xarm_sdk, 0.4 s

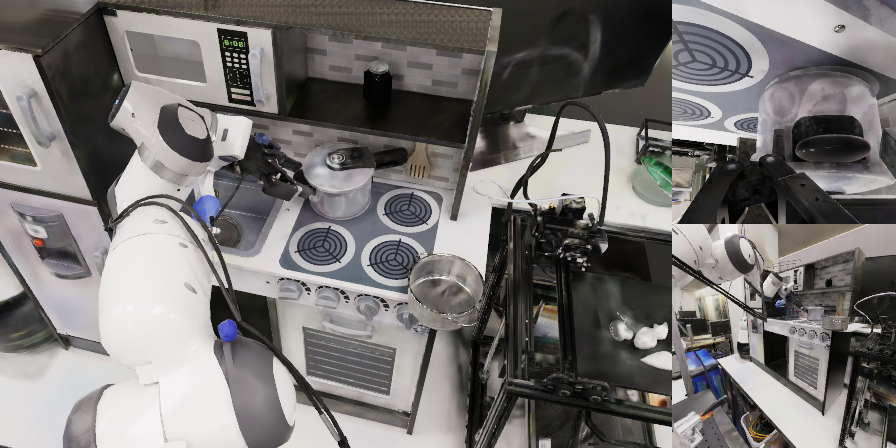R 800 140 593, 35 -68 -65, 89 46 0, 68. Camera 51 -51 1294, 68 12 -73, 17 -99 0
arm.set_servo_cartesian([799.9, 140.2, 592.7, 179.8, 49.7, 117.5])
arm.set_gripper_position(660)

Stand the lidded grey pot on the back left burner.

arm.set_servo_cartesian([751.8, 172.7, 623.2, 180.0, 49.9, 117.5])
arm.set_gripper_position(659)
